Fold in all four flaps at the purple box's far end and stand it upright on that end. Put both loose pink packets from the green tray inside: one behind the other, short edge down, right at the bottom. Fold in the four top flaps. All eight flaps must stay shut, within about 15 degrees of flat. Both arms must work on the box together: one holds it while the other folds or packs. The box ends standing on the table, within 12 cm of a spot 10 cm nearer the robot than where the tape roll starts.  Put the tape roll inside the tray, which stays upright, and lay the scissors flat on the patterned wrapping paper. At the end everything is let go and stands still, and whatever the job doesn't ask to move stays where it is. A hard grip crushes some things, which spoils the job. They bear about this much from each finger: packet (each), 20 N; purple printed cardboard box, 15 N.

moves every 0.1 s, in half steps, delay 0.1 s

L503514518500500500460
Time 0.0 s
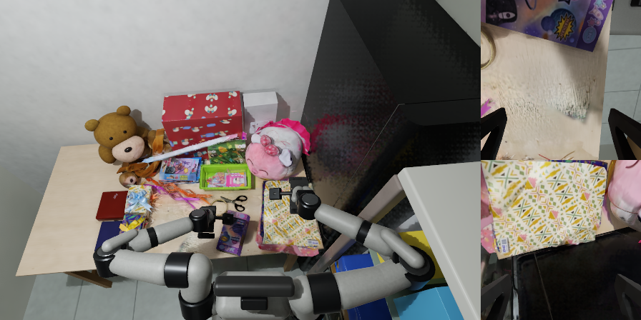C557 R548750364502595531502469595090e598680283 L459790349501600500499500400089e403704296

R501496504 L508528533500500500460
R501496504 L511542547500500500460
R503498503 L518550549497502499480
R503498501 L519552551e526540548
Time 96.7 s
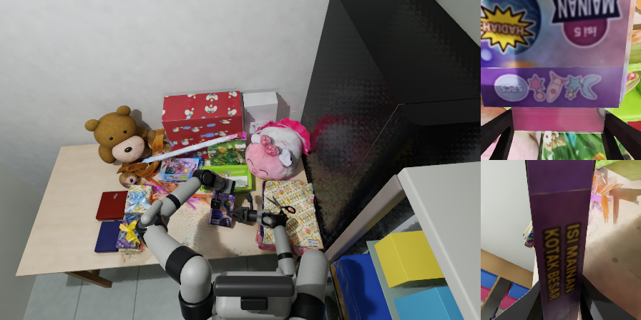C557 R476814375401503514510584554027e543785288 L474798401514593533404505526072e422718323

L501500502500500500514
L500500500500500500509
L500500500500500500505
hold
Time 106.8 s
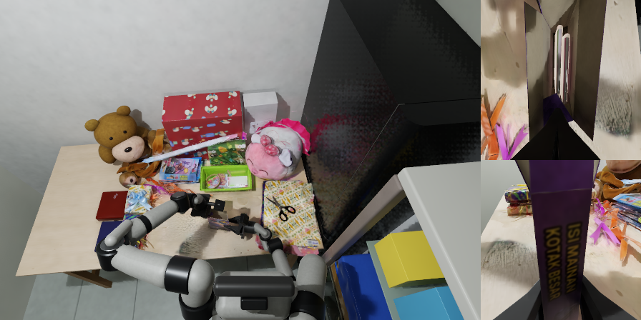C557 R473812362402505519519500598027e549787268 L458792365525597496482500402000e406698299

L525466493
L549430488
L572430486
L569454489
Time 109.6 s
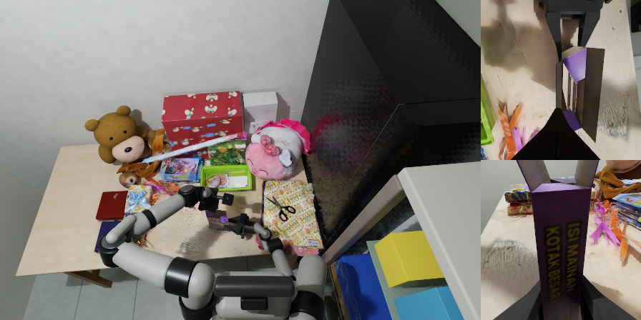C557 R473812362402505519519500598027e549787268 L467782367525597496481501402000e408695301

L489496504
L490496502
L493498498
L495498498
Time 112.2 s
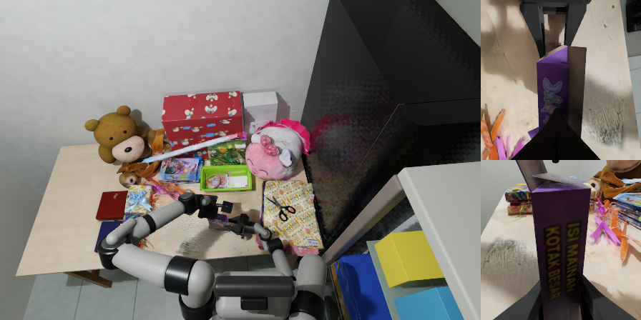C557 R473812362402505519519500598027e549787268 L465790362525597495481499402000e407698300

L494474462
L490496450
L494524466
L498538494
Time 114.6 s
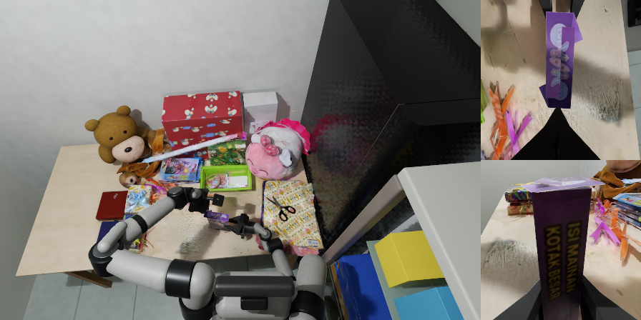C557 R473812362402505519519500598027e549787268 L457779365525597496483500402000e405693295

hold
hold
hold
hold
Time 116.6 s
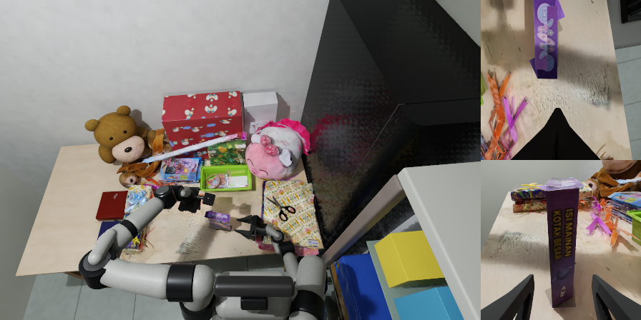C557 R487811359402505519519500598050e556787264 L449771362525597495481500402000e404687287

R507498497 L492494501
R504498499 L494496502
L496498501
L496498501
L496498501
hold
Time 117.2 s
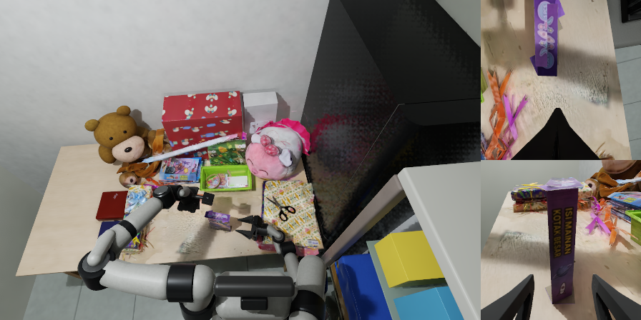C557 R488811359402505519519500598050e556786263 L449770362525597495482500402000e404687286

hold
hold
hold
hold
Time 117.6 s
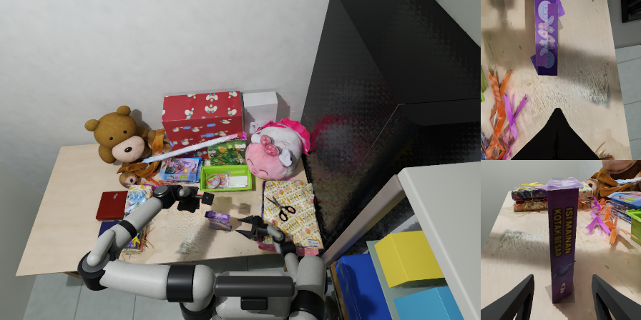C557 R488811359402505519519500598050e556786263 L448770362525597495482500402000e404687286

hold
hold
hold
hold
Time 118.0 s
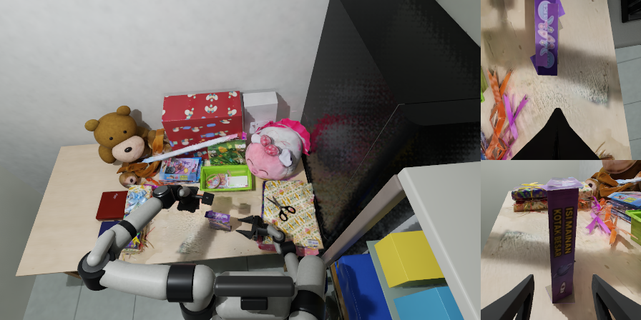C557 R488811359402505519519500598050e556786263 L448770362525597495482500402000e404687286

hold
hold
hold
hold
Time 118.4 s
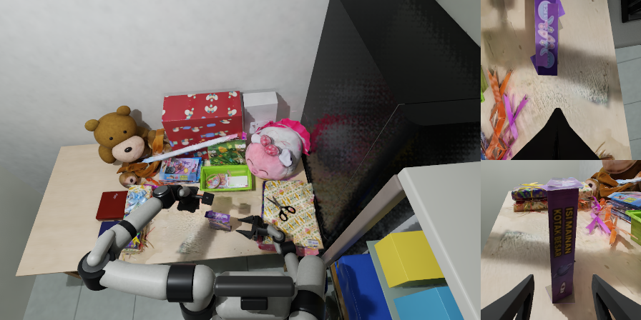C557 R488811359402505519519500598050e556786263 L448770362525597495482500402000e404687286

done
